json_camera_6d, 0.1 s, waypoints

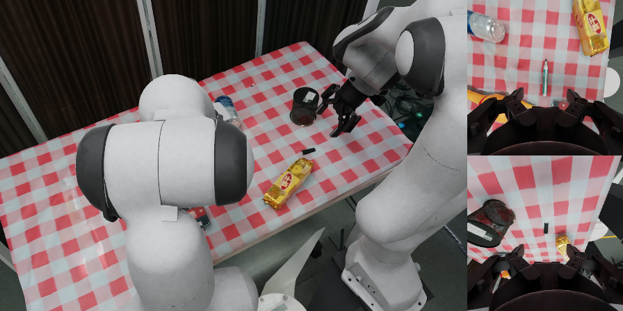R 272 -95 1279, -48 63 61, 33 78 -54, 85. L -66 18 1201, 14 50 86, 51 70 -49, 85. Camera 1114, 0 -58 -82
{"right": {"position": [0.272, -0.095, 1.279], "rotation": [0.812, 0.054, 0.582, 0.333, 0.776, -0.536], "gripper": 0.085}, "left": {"position": [-0.066, 0.018, 1.201], "rotation": [0.846, -0.511, 0.156, 0.515, 0.702, -0.492], "gripper": 0.085}}

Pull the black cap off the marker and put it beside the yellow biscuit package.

{"right": {"position": [0.272, -0.095, 1.282], "rotation": [0.813, 0.052, 0.580, 0.338, 0.768, -0.544], "gripper": 0.085}, "left": {"position": [-0.065, 0.018, 1.203], "rotation": [0.848, -0.508, 0.153, 0.510, 0.703, -0.496], "gripper": 0.085}}
